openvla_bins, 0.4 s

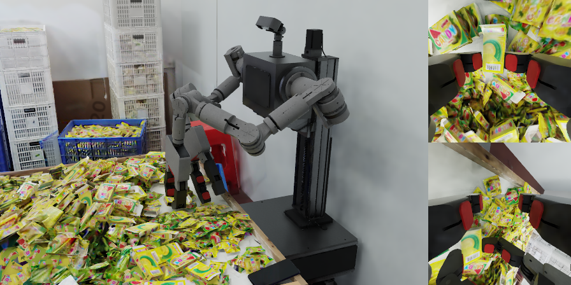R -9 220 1797, 36 91 -23, 46 -38 -80, 106. L -161 254 1786, -9 86 50, 32 50 -81, 29. Camera 883, 0 -94 -34

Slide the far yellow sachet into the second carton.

117 123 137 126 195 154 254 128 128 128 128 128 128 45
